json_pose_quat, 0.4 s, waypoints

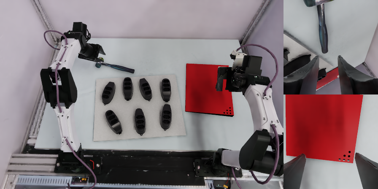R 329 -352 169, 62 1 -78, 0 -100 -1, 87. L 522 247 121, 39 -20 -90, 87 -24 44, 32. Camera -160 21 945, 49 1 -87, 2 -100 0
{"right": {"position": [0.329, -0.352, 0.169], "rotation": [0.005, -0.944, 0.000, -0.330], "gripper": 0.087}, "left": {"position": [0.522, 0.247, 0.121], "rotation": [0.203, 0.781, 0.582, 0.102], "gripper": 0.032}}

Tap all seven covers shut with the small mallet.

{"right": {"rotation": [0.005, -0.944, 0.000, -0.331]}, "left": {"position": [0.524, 0.247, 0.131], "rotation": [0.211, 0.780, 0.579, 0.112]}}
